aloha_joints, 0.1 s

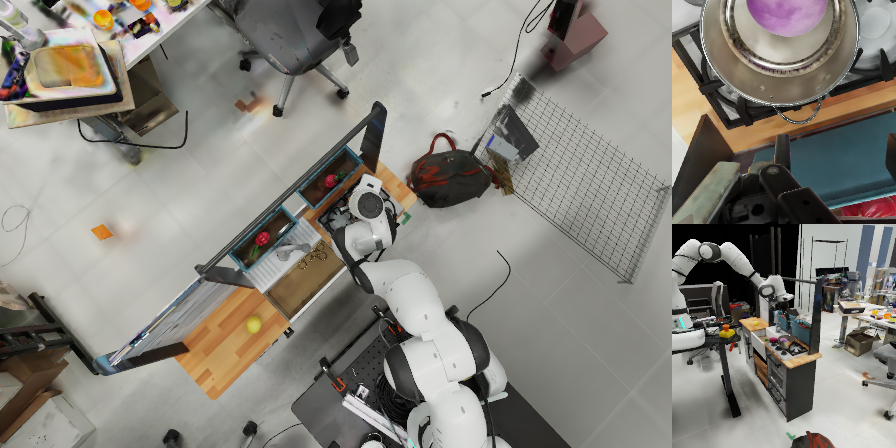R joints -23 49 -1 -89 -2 154 -4, 706 -307 202, 24 -12 -96, 32 95 -4, 59. Camera 509 -46 1499, 14 -12 -98, -66 -75 0
[-0.398, 0.854, -0.014, -1.549, -0.031, 2.692, -0.063, 0.65]

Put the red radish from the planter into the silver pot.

[-0.353, 0.813, -0.031, -1.653, -0.093, 2.915, -0.097, 0.65]
